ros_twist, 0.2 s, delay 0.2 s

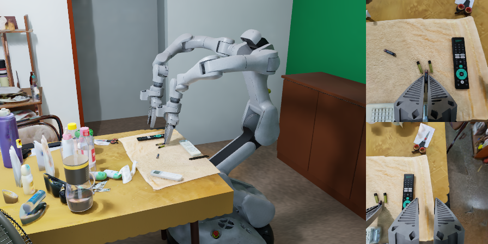R 504 -288 75, 21 1 -98, 1 -100 0, 53. L 464 -92 28, 21 0 -98, 0 -100 0, 8. Camera 1009 1688 827, -32 -88 -34, -94 34 0

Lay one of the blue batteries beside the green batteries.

right_twist: {linear: {x: 0.000, y: 0.000, z: 0.000}, angular: {x: 0.00, y: 0.00, z: 0.00}}
right_gripper: {position: 0.053}
left_twist: {linear: {x: -0.004, y: 0.002, z: 0.003}, angular: {x: 0.01, y: 0.01, z: 0.00}}
left_gripper: {position: 0.004}
